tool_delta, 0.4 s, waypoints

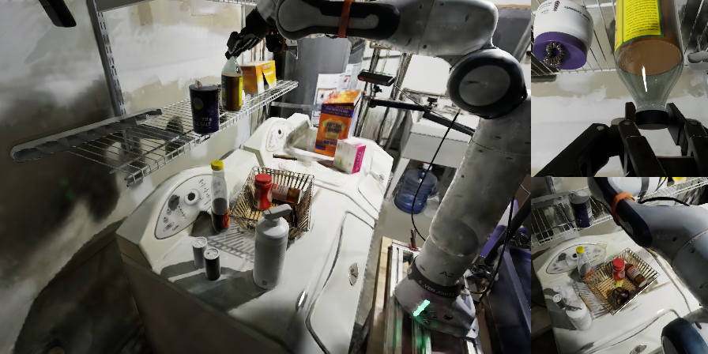R -99 104 893, -62 67 41, -55 0 -84, 30. Camera 628, 3 53 85, 100 -5 0

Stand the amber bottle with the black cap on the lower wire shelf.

R480503545500500500470
